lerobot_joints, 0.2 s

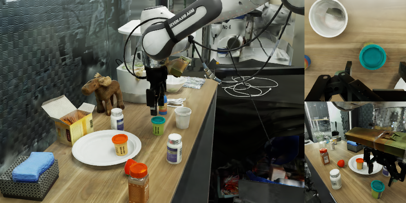R joints -18 9 -8 -116 -1 124 -21, 511 -257 91, -5 -1 -100, 8 100 -2, 73. Camera 286 742 569, 22 -89 -40, -97 -24 0
{"j1.pos": -18.0, "j2.pos": 8.8, "j3.pos": -8.2, "j4.pos": -116.4, "j5.pos": -1.3, "j6.pos": 124.2, "j7.pos": -20.6, "grip.pos": 87}

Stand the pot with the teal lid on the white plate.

{"j1.pos": -18.9, "j2.pos": 8.6, "j3.pos": -8.3, "j4.pos": -119.9, "j5.pos": 0.6, "j6.pos": 129.2, "j7.pos": -23.3, "grip.pos": 87}
